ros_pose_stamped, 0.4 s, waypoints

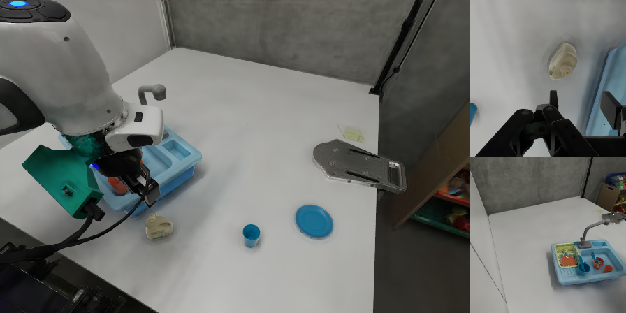R 398 -78 168, 9 1 -100, 22 97 4, 50. Camera 213 -364 567, 65 28 -71, 40 -92 1
pose: {position: {x: 0.3983, y: -0.0783, z: 0.1684}, orientation: {x: 0.113, y: 0.992, z: 0.013, w: 0.046}}
gripper: {position: 0.0499}

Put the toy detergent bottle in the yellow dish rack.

pose: {position: {x: 0.3981, y: -0.0798, z: 0.1321}, orientation: {x: 0.398, y: 0.917, z: 0.005, w: -0.003}}
gripper: {position: 0.0498}
